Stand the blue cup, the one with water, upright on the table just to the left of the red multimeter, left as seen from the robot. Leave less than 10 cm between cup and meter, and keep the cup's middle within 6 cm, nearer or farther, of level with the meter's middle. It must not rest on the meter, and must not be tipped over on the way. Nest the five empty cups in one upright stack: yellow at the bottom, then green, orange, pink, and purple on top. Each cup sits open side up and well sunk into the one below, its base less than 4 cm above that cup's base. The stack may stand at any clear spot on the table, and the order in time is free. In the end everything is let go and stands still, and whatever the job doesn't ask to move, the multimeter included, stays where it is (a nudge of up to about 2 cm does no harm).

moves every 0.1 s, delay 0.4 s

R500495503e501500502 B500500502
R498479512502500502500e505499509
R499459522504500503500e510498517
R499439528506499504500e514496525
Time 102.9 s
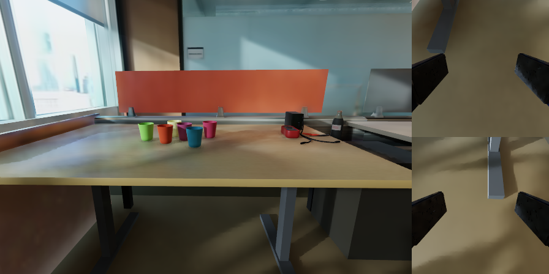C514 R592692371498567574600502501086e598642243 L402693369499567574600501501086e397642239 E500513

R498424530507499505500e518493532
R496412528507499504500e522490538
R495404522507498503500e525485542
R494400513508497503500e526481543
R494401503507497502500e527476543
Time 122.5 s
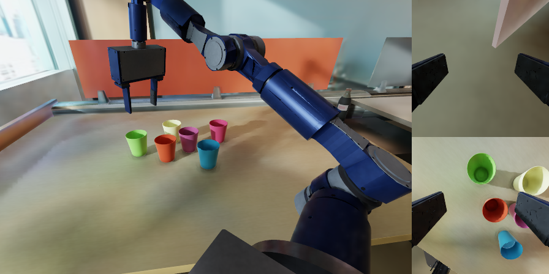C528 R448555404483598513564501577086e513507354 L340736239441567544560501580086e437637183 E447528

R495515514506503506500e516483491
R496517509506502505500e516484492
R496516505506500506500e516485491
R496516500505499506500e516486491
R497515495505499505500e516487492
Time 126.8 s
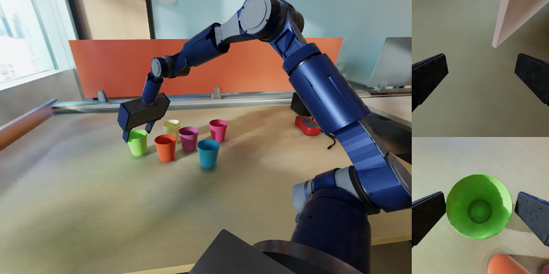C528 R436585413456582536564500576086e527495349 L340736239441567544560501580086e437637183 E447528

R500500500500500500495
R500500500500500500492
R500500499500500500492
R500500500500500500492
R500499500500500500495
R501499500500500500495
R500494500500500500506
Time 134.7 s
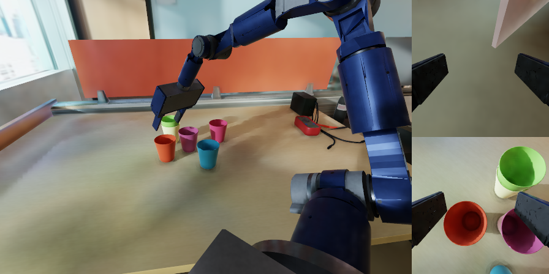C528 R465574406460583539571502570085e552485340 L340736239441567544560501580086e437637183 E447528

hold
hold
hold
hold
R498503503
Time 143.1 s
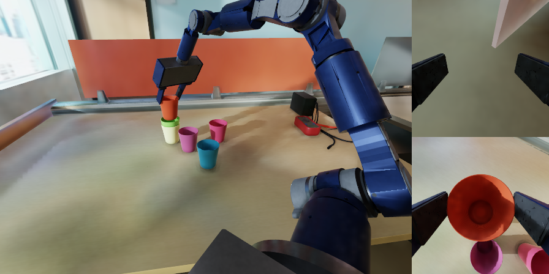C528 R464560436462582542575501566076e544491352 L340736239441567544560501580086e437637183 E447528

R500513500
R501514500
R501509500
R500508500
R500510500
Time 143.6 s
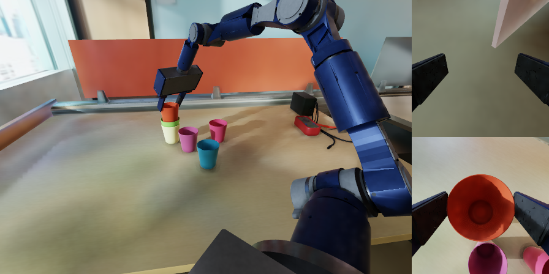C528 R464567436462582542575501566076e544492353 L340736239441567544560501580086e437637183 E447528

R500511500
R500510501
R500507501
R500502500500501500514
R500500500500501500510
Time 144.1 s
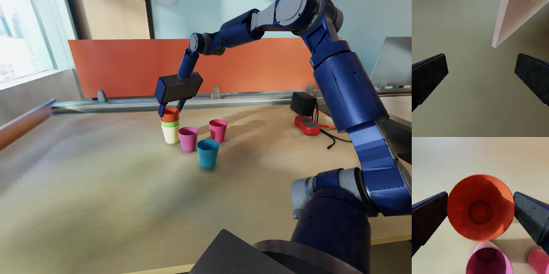C528 R464573436462582542575501566076e544492354 L340736239441567544560501580086e437637183 E447528

hold
hold
hold
hold
R503495497
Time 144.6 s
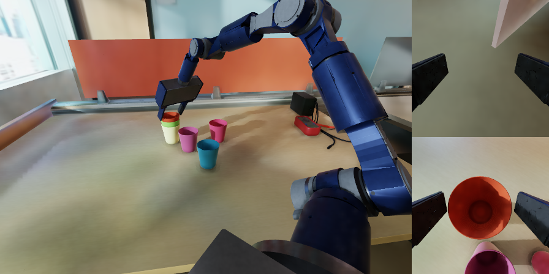C528 R464575436462582542576501565085e544493354 L340736239441567544560501580086e437637183 E447528

R505490494
R505488494
R505487494
R506489494
R505489494
R504490494
R502495497
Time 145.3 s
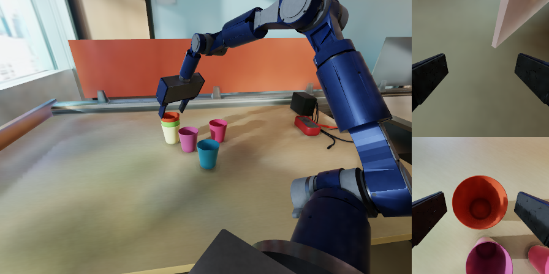C528 R466571434462582542576501565085e546491352 L340736239441567544560501580086e437637183 E447528

hold
hold
hold
R514498504501500500500e510498499
R549496513502503499500e533496496
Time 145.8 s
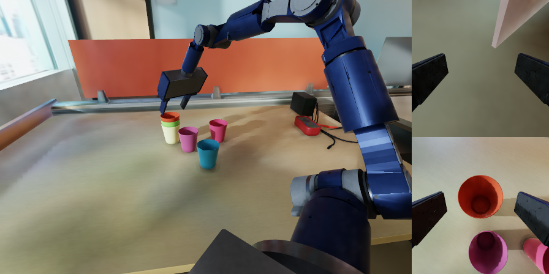C528 R468567432462582542576501565085e550489349 L340736239441567544560501580086e437637183 E447528

R584499517502505499500e558497492
R599508511501504499500e574503490
R591521498499502501500e575511489
R566525490498500503500e563515491
R536519490e539513495
R513507496e514505498
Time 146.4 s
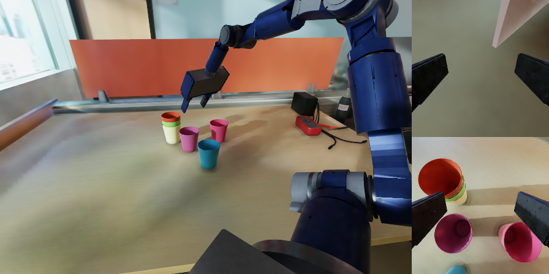C528 R499568437466582546579498562085e566489347 L340736239441567544561501580086e437637183 E447528

hold
hold
hold
hold
R497504500
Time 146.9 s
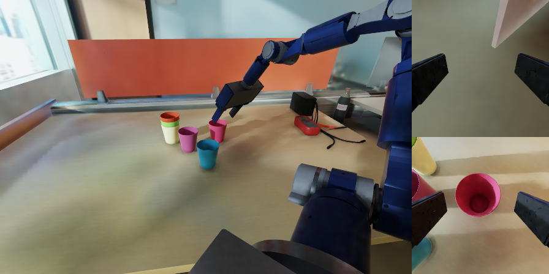C528 R518576434464582544579501562085e587493344 L340736239441567544560501580086e437637183 E447528

R495507500
R497505500
R498505502
R498506503
R497506503
R497505503
R498505503
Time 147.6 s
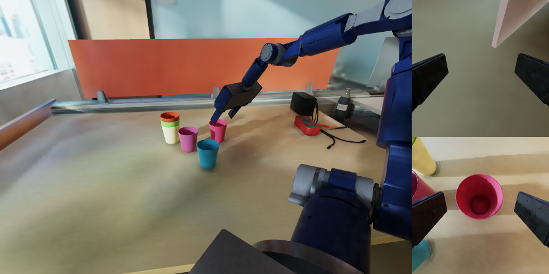C528 R517578435464582545579500562085e586493345 L340736239441567544560501580086e437637183 E447528

R498504502
R498504502
R498504502
R499503502
R499503502
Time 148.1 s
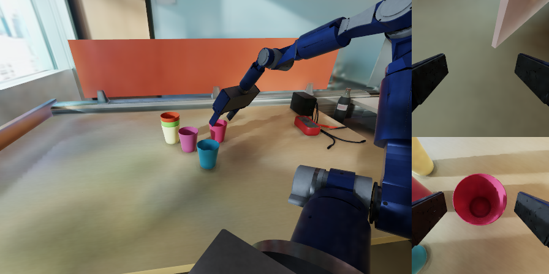C528 R515581436464582545579500562085e585494347 L340736239441567544560501580086e437637183 E447528

R498503502
R498503502
R499503502
R499503502
R498503502
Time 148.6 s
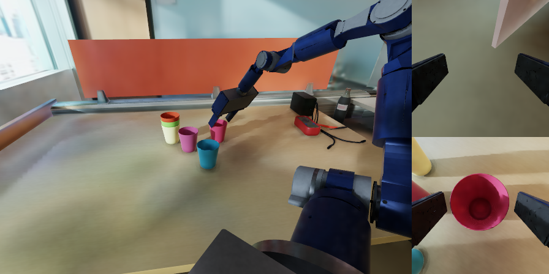C528 R514583437464582545579501562085e584495349 L340736239441567544560501580086e437637183 E447528

R498503502
R499503501
hold
hold
hold
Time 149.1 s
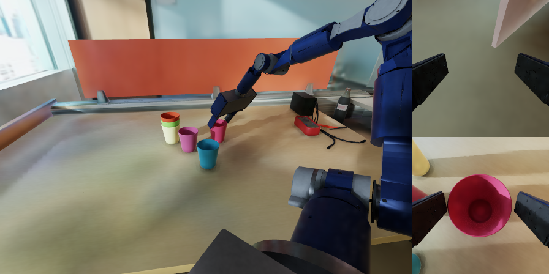C528 R514585438464582545579501562085e583495350 L340736239441567544560501580086e437637183 E447528

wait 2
R500500500500499500495
R500500500500499500495
R500500500500500500492
R500500500500500500492
R500500500500500500492
R500500500500500500495
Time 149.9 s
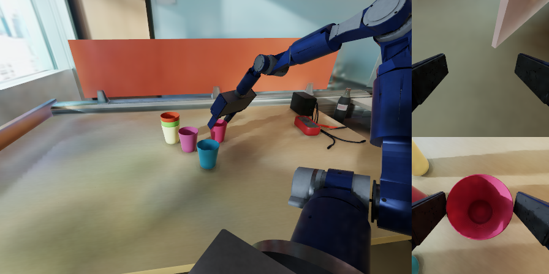C528 R513585438464582545578501562081e583496351 L340736239441567544560501580086e437637183 E447528

R500499500500500500495
R500493500500500500506
R500488500
R500486501
R500486500
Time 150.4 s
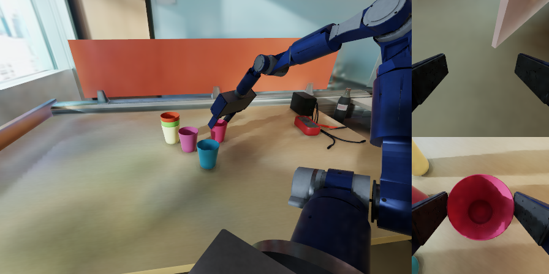C528 R513585438464582545578501562077e583495351 L340736239441567544560501580086e437637183 E447528

R499486500
R499485500
R500485500
R500486500
R500490500
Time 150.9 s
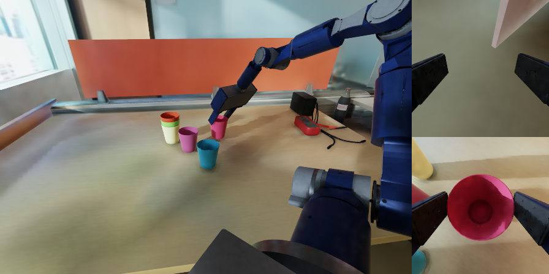C528 R514579438464582544578501562077e583494349 L340736239441567544560501580086e437637183 E447528

R500490500
R500487500
R499486500
R500490500
R500496500
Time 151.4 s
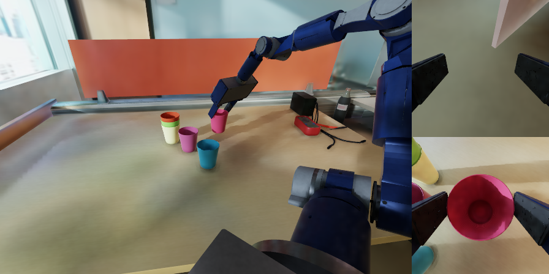C528 R514573438464582544578501562077e583493347 L340736239441567544560501580086e437637183 E447528

hold
hold
hold
R496495502500501500500e494498500
R486484508500503499500e479493501
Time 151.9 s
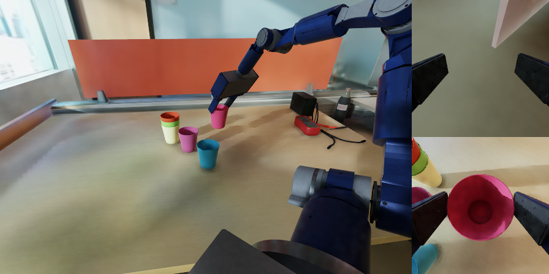C528 R514569439464582544579501562077e579492346 L340736239441567544560501580086e437637183 E447528

R470472512501504498500e461489503
R452467510502504498500e448489503
R434469503e439493503
R422475494500500500500e436498503
R420484486499499501500e441503502
R431493482499498501500e453506501
R457499487499498501500e472505501
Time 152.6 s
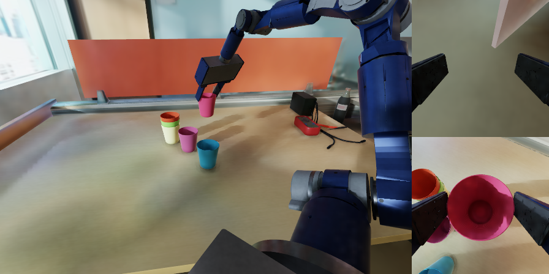C528 R494554443468582548582498557077e562489347 L340736239441567544560501580086e437637183 E447528

R484500494e489502500
R498501499
hold
hold
hold
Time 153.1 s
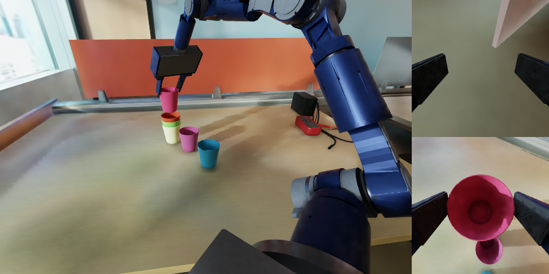C528 R465550436466582546581501559077e541490348 L340736239441567544560501580086e437637183 E447528

R500506501
R500511501
R500508500
R500509500
R500512501
R500514500
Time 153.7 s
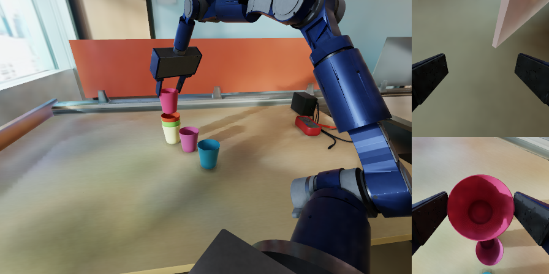C528 R465552436466582546581501559077e540490348 L340736239441567544560501580086e437637183 E447528

R500514500
R500513500
R500514500
R500514500
R500513500
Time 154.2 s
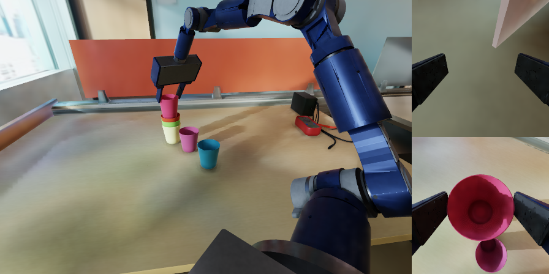C528 R464558436465582546581501559077e541490348 L340736239441567544560501580086e437637183 E447528

R500509500
R500508500
R500510500
R500512500
R500511500
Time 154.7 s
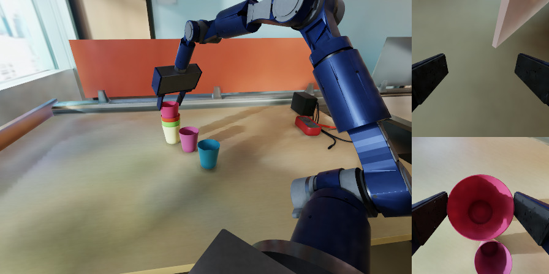C528 R464565436465582546581501559077e541490349 L340736239441567544560501580086e437637183 E447528

R500506500
R500502500500500500514
R500500500500500500509
hold
hold
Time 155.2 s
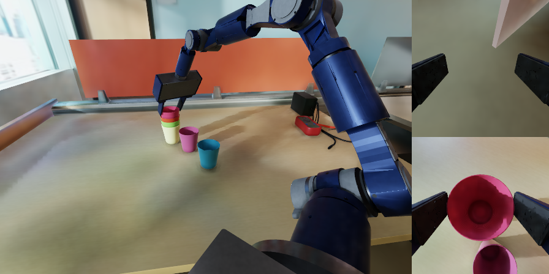C528 R464570436466582546581501559077e540491350 L340736239441567544560501580086e437637183 E447528

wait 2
R502495497
R505490494
R505488494
R505488494
R505489493
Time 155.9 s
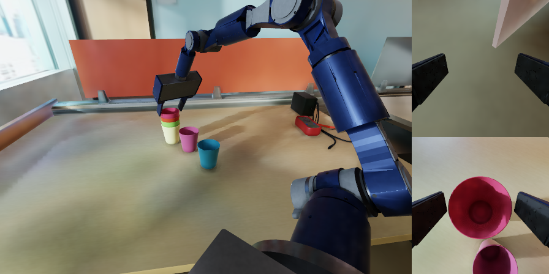C528 R465570436466582545581501559085e541490349 L340736239441567544560501580086e437637183 E447528

R504488493
R504490494
R502495497
hold
hold
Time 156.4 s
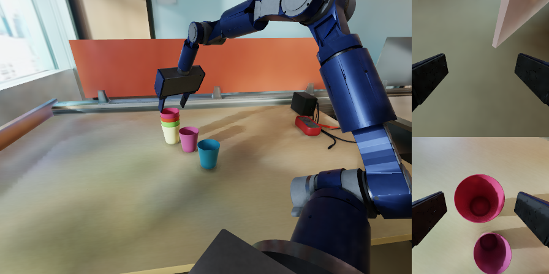C528 R468564432466582546581501559085e544488346 L340736239441567544560501580086e437637183 E447528

hold
R503501499e502499499
R511504497501500500500e508497496
R519509494502501500500e516494491
R525513488503501500500e523492488
R527515484503500501500e528492485
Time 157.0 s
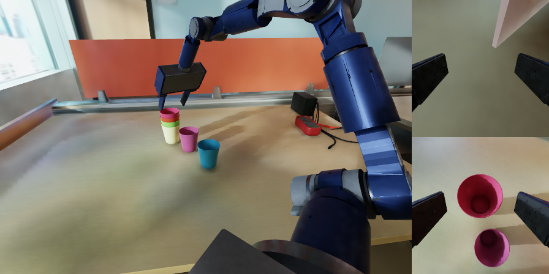C528 R469563431466582545581501559085e547487344 L340736239441567544560501580086e437637183 E447528

R526517479503498502500e530493483
R523517475502498503500e530495483
R519514475502499503500e527497485
R513511478502498503500e521498488
R507507486e512499493
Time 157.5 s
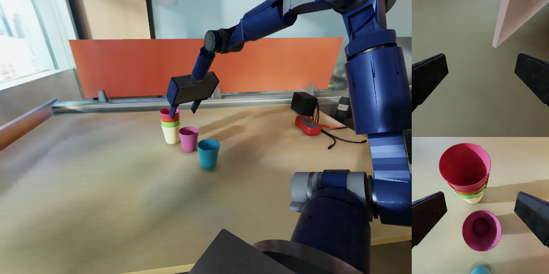C528 R481571424465579549581499559085e556484338 L340736239441567544560501580086e437637183 E447528

R503502495e504500498
hold
hold
hold
hold
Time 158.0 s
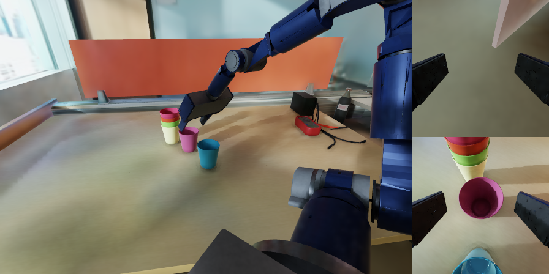C528 R488576414461577550579501561085e566483333 L340736239441567544560501580086e437637183 E447528

R499503502
R497507504
R497508504
R498508503
R499505502
R499504502
R498504502
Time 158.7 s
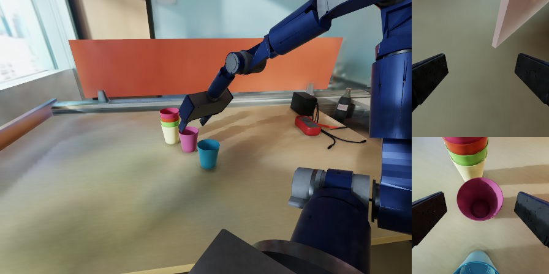C528 R487578416461577551580501561085e565483335 L340736239441567544560501580086e437637183 E447528

R497504502
R498504502
R498504502
R498503502
R499503502
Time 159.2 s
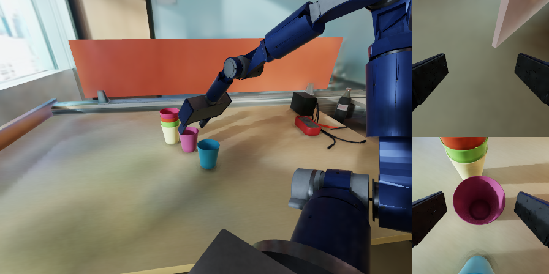C528 R486581417461577551580501561085e564484337 L340736239441567544560501580086e437637183 E447528

R499503502
R498503502
R498503502
R498503502
R498503502
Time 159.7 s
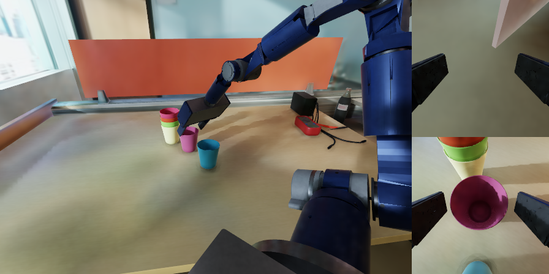C528 R486583418461577551580501560085e562484339 L340736239441567544560501580086e437637183 E447528

R499503502
R499503502
R498503502
R499502501
hold
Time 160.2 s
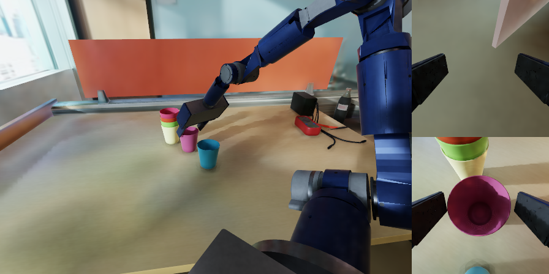C528 R485585419461577551580501561085e561485341 L340736239441567544560501580086e437637183 E447528

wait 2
R500500500500500500495
R500500500500500500495
R500499500500500500492
R500499499500500500492
R500500500500500500492
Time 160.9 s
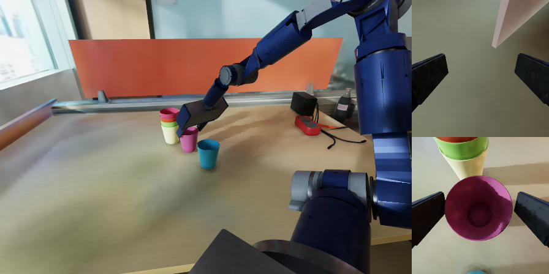C528 R484585420461577551580501561083e560485342 L340736239441567544560501580086e437637183 E447528

R500500500500500500492
R500500500500500500495
R500499500500500500506
R500494500
R500488500
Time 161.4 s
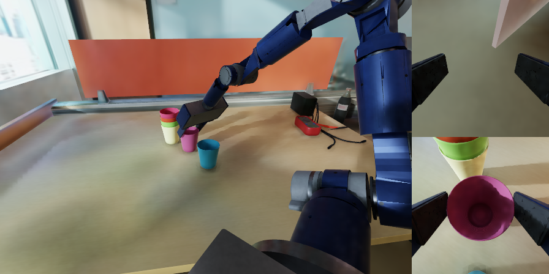C528 R484585420461577551580501561076e561485341 L340736239441567544560501580086e437637183 E447528

R500486500
R499486500
R499486500
R500485500
R500485500
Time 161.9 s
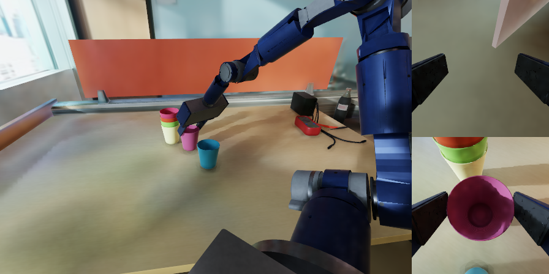C528 R485582420461577550580501561076e561485340 L340736239441567544560501580086e437637183 E447528

R500486500
R500491500
R500490500
R500487500
R499485500
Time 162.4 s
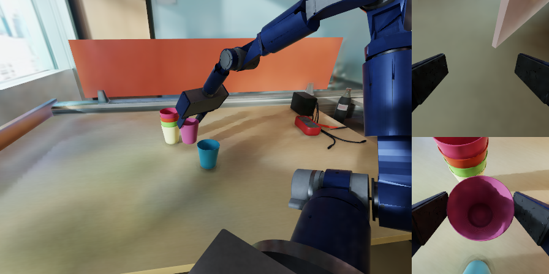C528 R484575420461577550580501561076e563484337 L340736239441567544560501580086e437637183 E447528

R499486499
R500486500
R500486500
R500486500
R500486500
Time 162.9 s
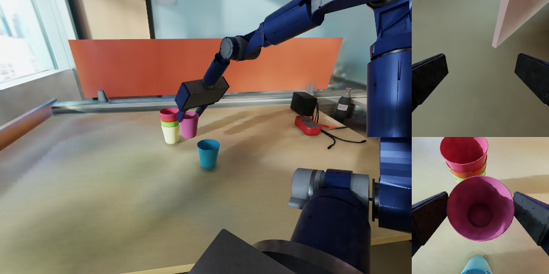C528 R484568420461577550580501561076e564483335 L340736239441567544560501580086e437637183 E447528

R500490500
R500490500
R500487500
R499486500
R500486500
